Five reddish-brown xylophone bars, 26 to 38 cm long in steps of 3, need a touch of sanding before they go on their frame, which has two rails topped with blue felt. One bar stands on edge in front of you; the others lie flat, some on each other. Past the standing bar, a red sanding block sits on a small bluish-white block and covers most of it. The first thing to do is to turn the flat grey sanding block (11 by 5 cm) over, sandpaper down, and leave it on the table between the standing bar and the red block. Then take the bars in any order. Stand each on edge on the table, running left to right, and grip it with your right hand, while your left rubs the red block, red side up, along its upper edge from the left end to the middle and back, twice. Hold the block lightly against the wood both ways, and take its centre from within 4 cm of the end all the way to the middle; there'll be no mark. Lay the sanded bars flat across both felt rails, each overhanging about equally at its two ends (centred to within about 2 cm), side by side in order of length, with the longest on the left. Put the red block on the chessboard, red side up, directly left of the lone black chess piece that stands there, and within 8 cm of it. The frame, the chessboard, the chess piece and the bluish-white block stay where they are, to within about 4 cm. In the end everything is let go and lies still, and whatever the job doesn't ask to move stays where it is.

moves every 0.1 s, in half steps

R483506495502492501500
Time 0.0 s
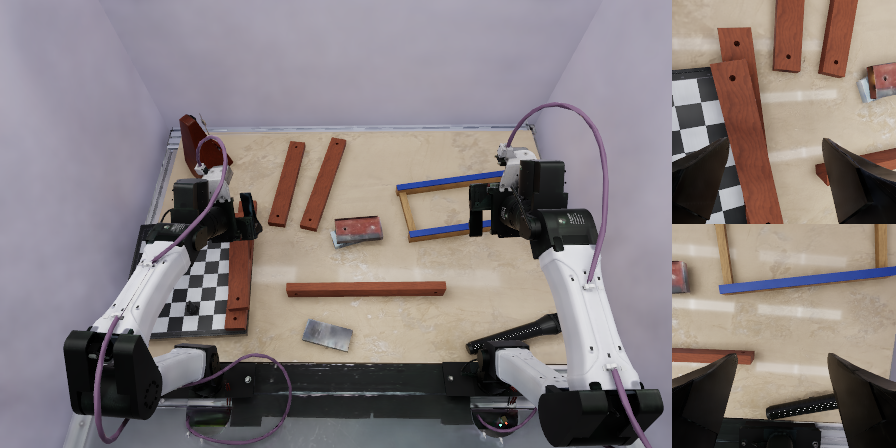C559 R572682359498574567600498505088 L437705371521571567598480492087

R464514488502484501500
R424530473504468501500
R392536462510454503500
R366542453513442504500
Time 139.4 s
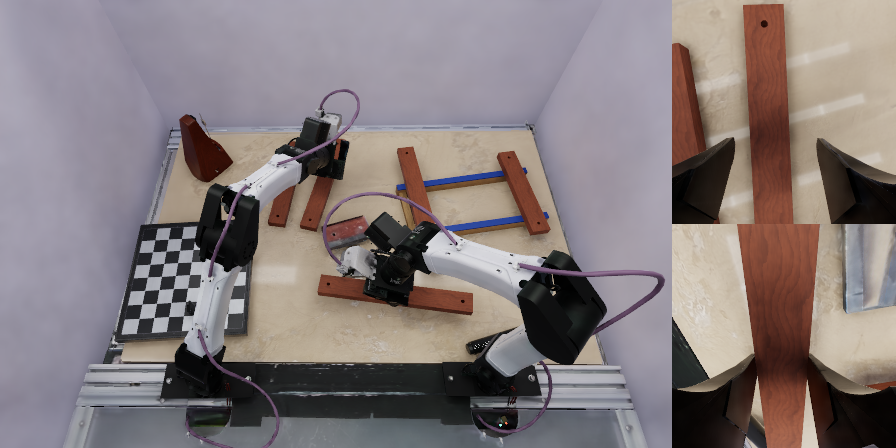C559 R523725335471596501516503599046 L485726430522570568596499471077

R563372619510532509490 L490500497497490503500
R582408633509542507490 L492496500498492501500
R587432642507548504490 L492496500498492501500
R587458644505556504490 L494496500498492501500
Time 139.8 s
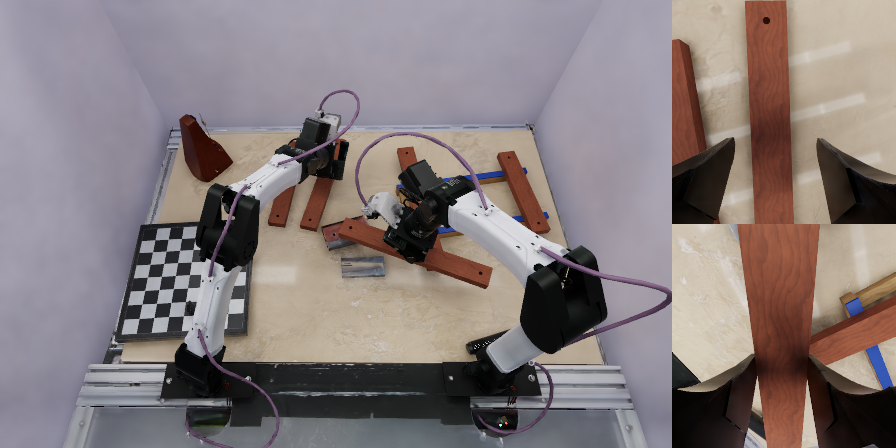C559 R535711359470594514542500591046 L485726429520571568596499472077

R585470642504562501490 L494496500498492501500
R583470635506568502490 L495494503499494502500
R582464633508576502490 L498496501
R578464625508580500490
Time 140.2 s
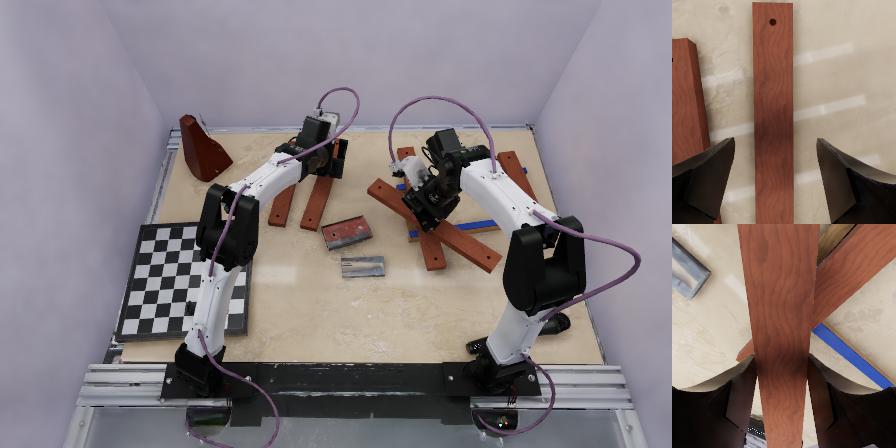C559 R548712378476595521568502573046 L484725430518571568597500475077

R577462619510584501490
R571470611510582501490
R566476605513582499490
R559496595515576500490
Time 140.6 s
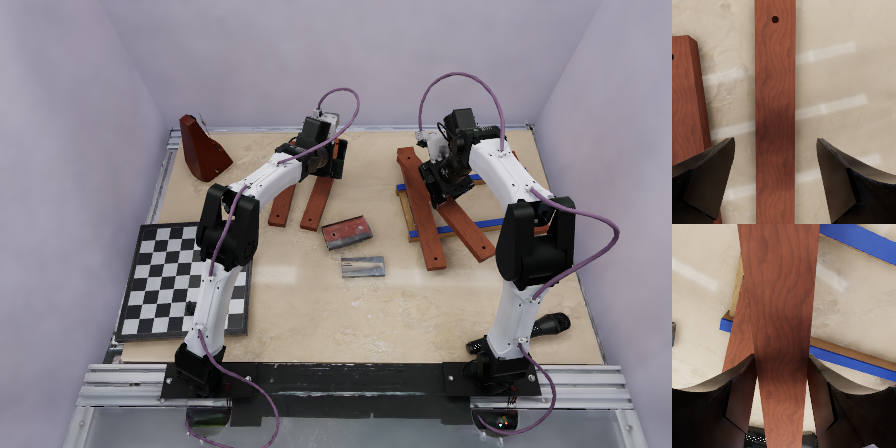C559 R557714393485595528590501544046 L484726429517571568597500475077

R554512590515572500490
R543516568515554500490
R534510557513540497490
R524488548518526497490
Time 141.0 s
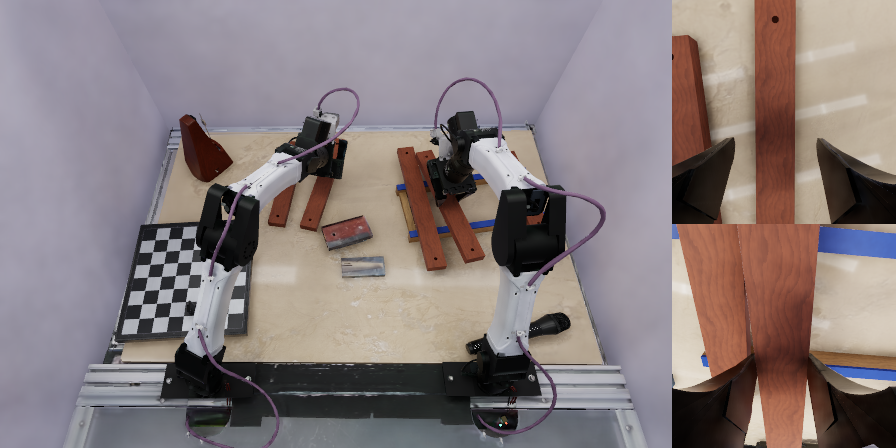C559 R561722398492596527597501523046 L484726429517571568597500475077

R518472540518518497490
R515464535518514497490
R514466531515512498490
R515466529515510498490
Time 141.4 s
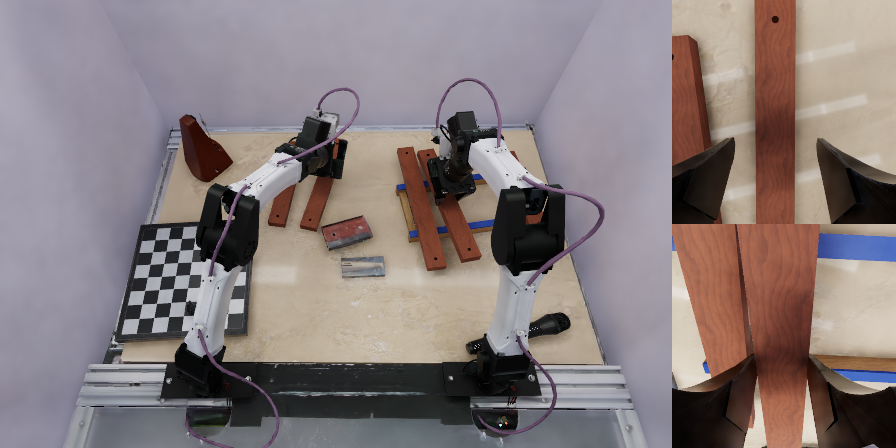C559 R561723399493596529598502520046 L484726429517571568597500475077

R514466531515510498490
R515466529515508498490
R511468526513506497490
R507474519511502499490
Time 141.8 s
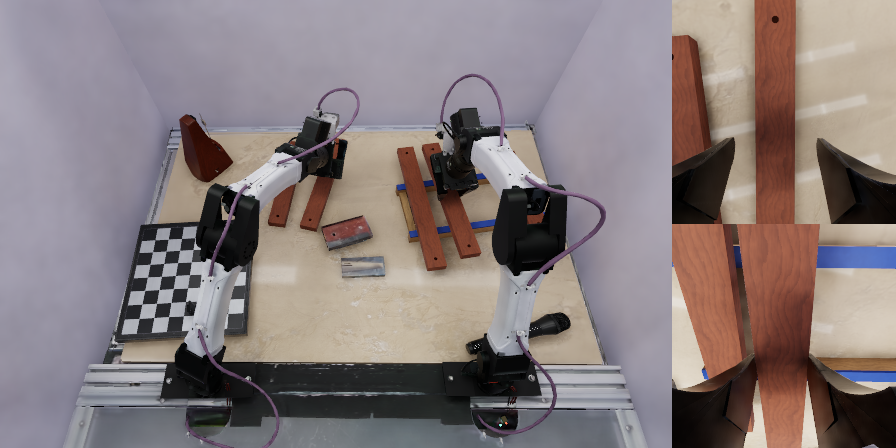C559 R563721402495595532599500516046 L484726429517571568597500475077

R502480509506500500490
R498486501
R498488499
R498488499
R498488499
R498490499
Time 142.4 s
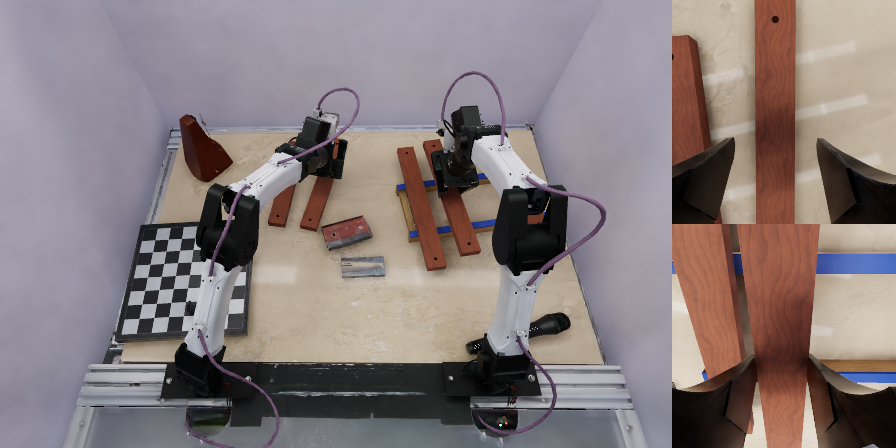C559 R563720403495594534599499516046 L484726429517571568597500475077

R499490498
R499492498
R499494498
hold
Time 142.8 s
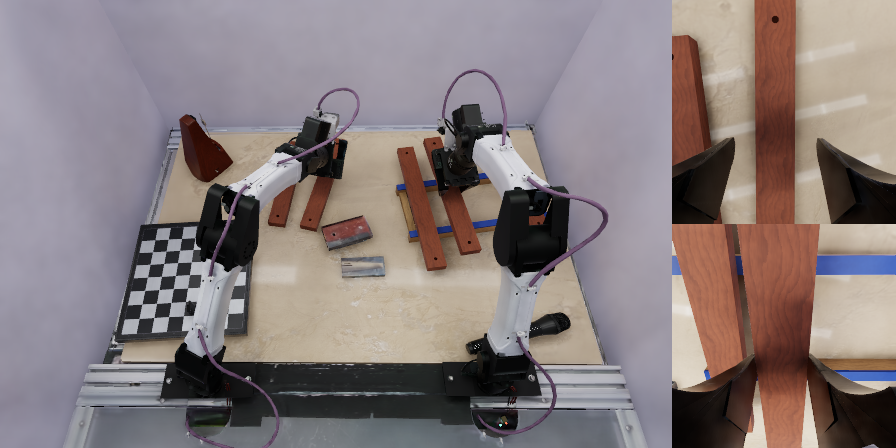C559 R563718404495593536599499516046 L484726429517571568597500475077

R499504498
R499506496
R499506496
R501506496
R501504498
R501504498
R501504498
R500504500
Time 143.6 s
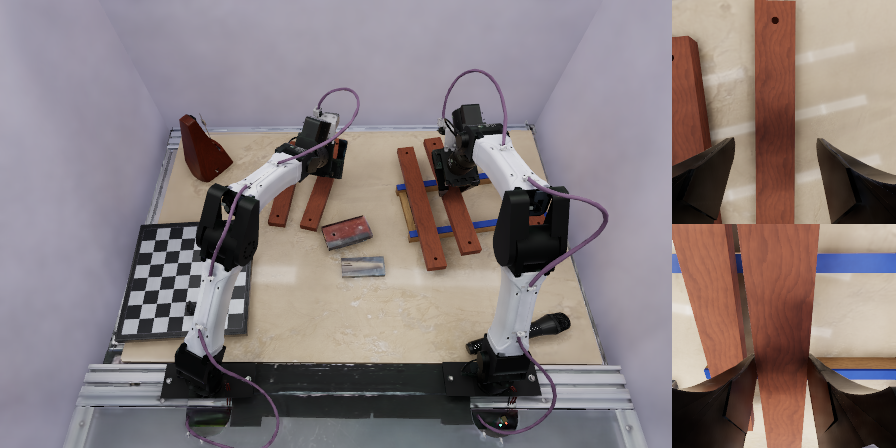C559 R563718403495594535599499516046 L484726430517571568597500475077

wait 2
R499508502 L498508499
R499510504502500499490 L499516498498500501500
R500524506 L498538493493500502500
R500536508 L495560488488500505500
R500552506500502500490 L494578486486500506500
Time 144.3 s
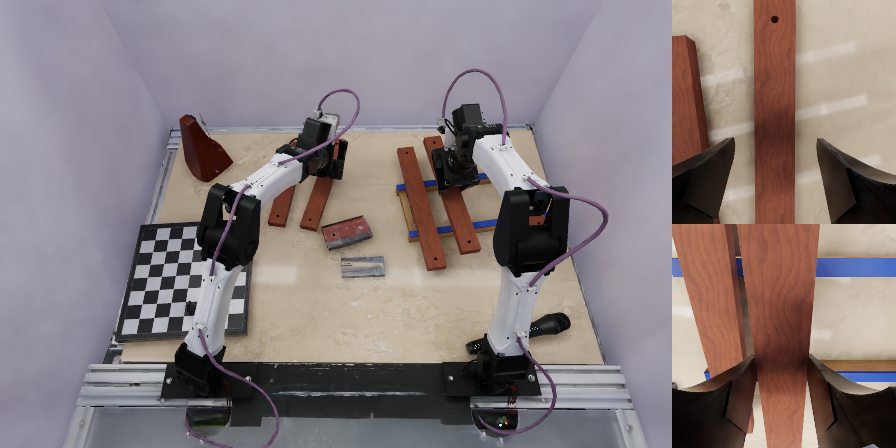C559 R563719404495593537599499516046 L484728430517572568597500475077

R499568502 L492584483483498508500
R499576496494502500490 L492566483486498505500
R500582492492502500490 L494546486491498504500
R500576492492502500490 L494524490493500502500
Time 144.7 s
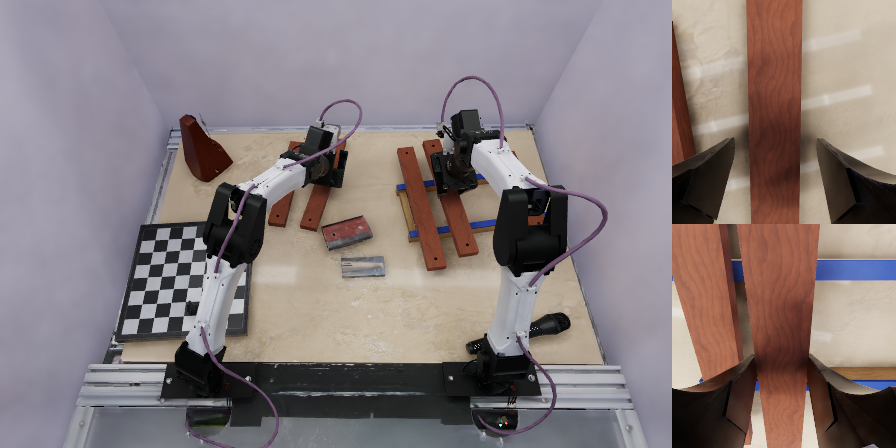C559 R563723404495593537599499516046 L483736429515575564597501475077

R501572490490502499490 L496518491
R501562490490502499514 L496518491
R500552492492502500511 L496518491
R500548492492502500511 L496518491
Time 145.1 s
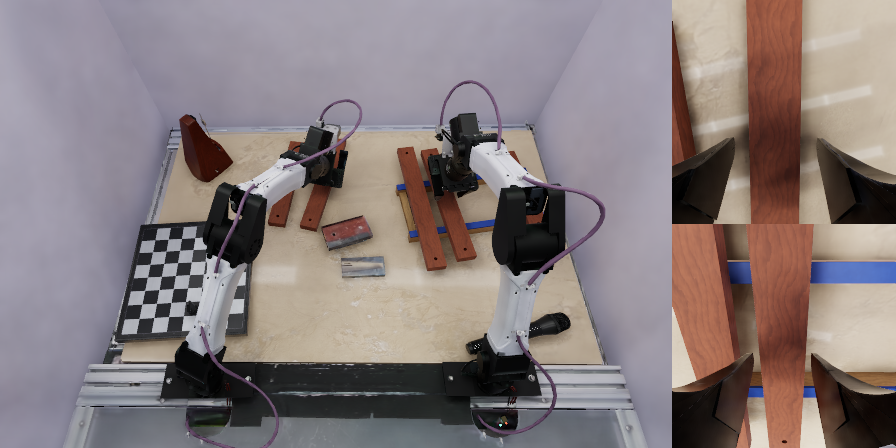C559 R563725405495593537599499516057 L483736429515575564597501475077

R501548488492502500500 L496518491
R502542484490502499500 L496516491
R501534482490502499500 L496514491
R501508482494500500500 L496510493498498501494
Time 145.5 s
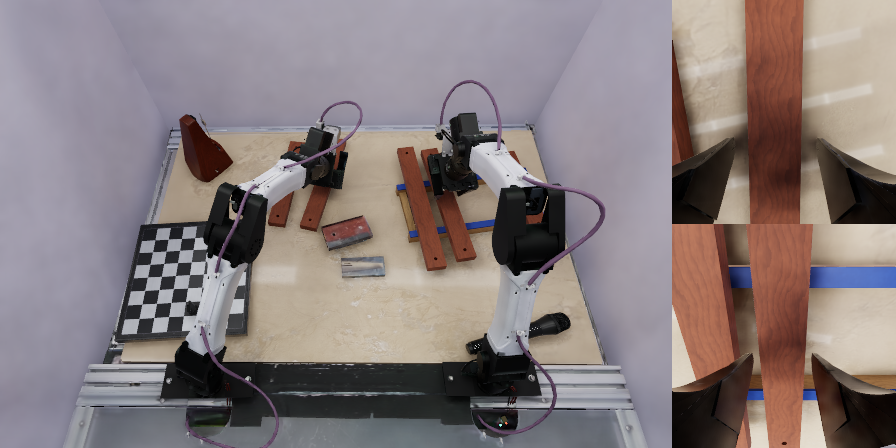C559 R563725405495592538599499516057 L483737428515576563597501475076

R499484481496498501500 L496508493498500501494
R499462475501488504500 L498506493498500501460
R500438469506478510500 L499502496498500499460
R508430448510464515500 L501498498500500500460
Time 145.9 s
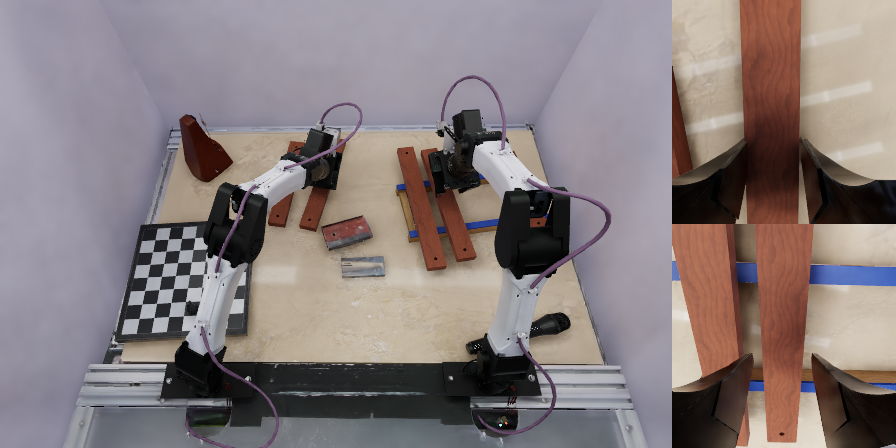C559 R563719405492591541598500520057 L483739427515577562597501475046

R515442423509452521500 L498498499500498500460
R523468394504442524500 L498498499500498500460
R521484386499436527500 L496498499500498500460
R517492380496432528500 L494490492497498503490
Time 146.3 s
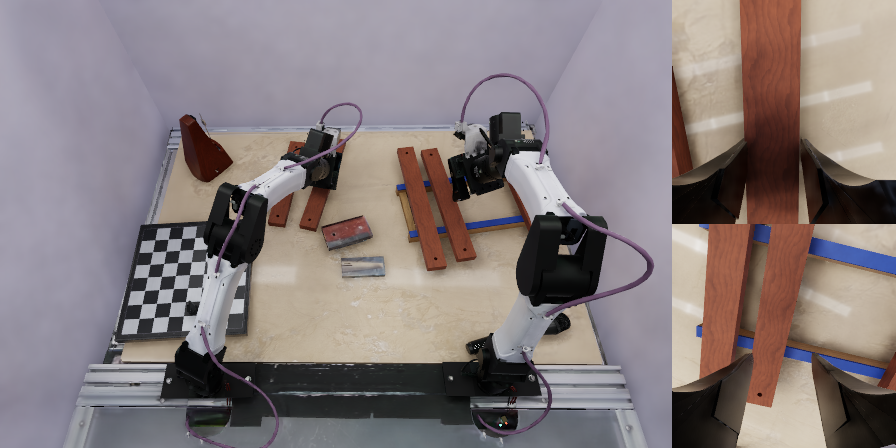C559 R570708393475586545591506540057 L483739427515577562597501475046

R512492375496430530500 L491484487493500504490
R507488375500430531500 L493450481494502507490
R504486372501432534500 L489416478493504509490
R488486376505434535500 L500374461500516516490
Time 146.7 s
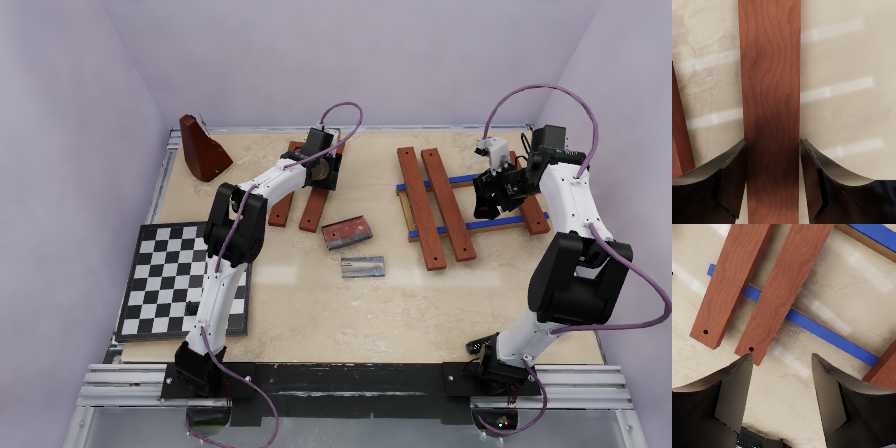C559 R578703379457581539577511563057 L482738426514579559597502475046

R473488379509436536500 L509334451511526520490
R444496372511438536500 L530312429524542525490
R425498372515440537500 L551300419539554525490
R414500368517444538500 L563320407547562523490
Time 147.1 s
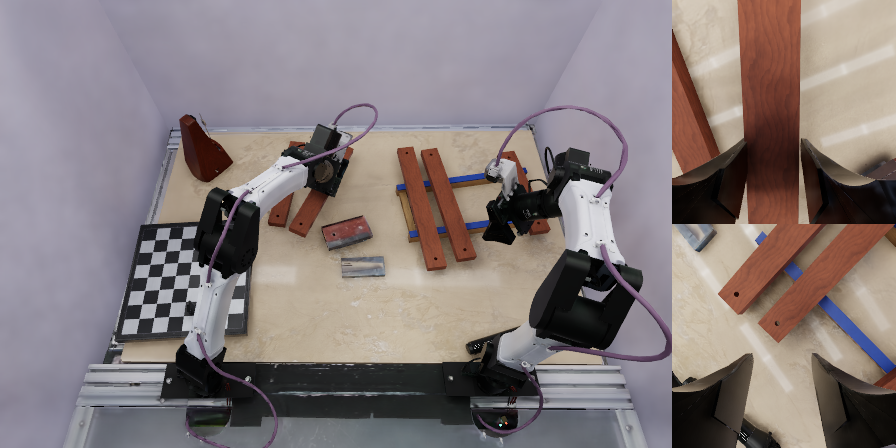C559 R576701364441574532557510582057 L485725411514582556589514457046

R411496372516448540500 L564350404550564522490
R423500389511458536500 L559386406552564521490
R430504406503466534500 L557406412555562519490
R441508434496476530500 L557412414558560516490
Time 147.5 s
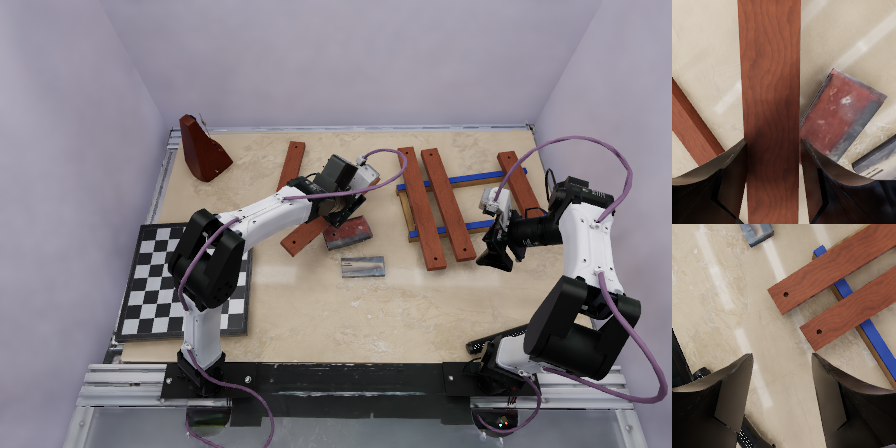C559 R568701351429566525538505592057 L491720388522580556566531431046

R451512453489484526500 L563404416561560511490
R456510465485490523500 L567396417565560504490
R457510469483492522500 L571392416569558498490
R455512469482492522500 L571394414569558492490
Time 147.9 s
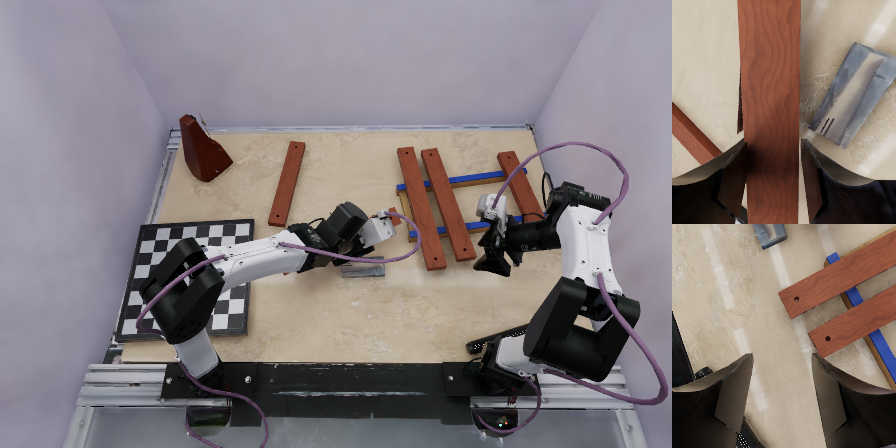C559 R566702349427565522533504594057 L497720366534574558535548419046

R453512468479492523500 L572398412569556490490
R455514467477492523500 L574402413567554483490
R455514467477492523500 L574402411566552479490
R455516467475492522500 L576418413564548472490
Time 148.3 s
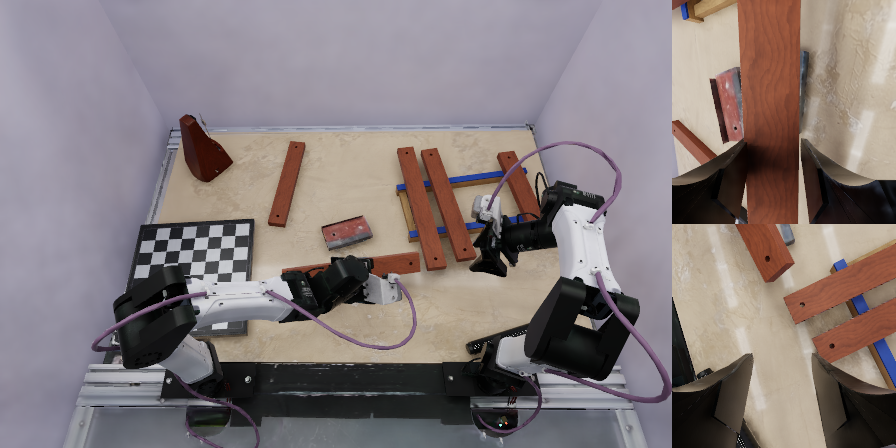C559 R564702348426565519529505596057 L503720345551564557506564423046

R455518467475492522500 L575430415559544468490
R455518467475492522500 L578452436548534468490
R458518465475492522500 L583464456540526469490
R457518467475492522500 L594466491529512471490
